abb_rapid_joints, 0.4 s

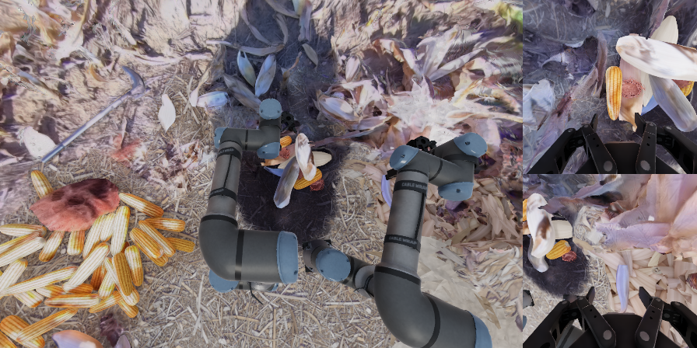R joints -117 -88 -104 -89 93 -28, 317 -504 224, -14 13 -98, 0 -99 -14, 87. L joints -98 -109 -100 -65 84 60, 536 -27 98, -8 -9 -99, -92 -37 10, 75. Camera 214 93 1144, 17 -6 -98, -8 -100 4
T_ROB_R: MoveAbsJ [-117.5,-87.8,-103.6,-89.3,93.5,-28.2], vmax, fine, tool0;
T_ROB_R: g_MoveTo 86.9;
T_ROB_L: MoveAbsJ [-98.3,-108.7,-99.8,-65.1,84.3,59.9], vmax, fine, tool0;
T_ROB_L: g_MoveTo 75.1;

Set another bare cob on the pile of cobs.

T_ROB_R: g_MoveTo 87.5;
T_ROB_L: MoveAbsJ [-101.2,-110.6,-99.4,-63.8,89.7,57.1], vmax, fine, tool0;
T_ROB_L: g_MoveTo 55.6;
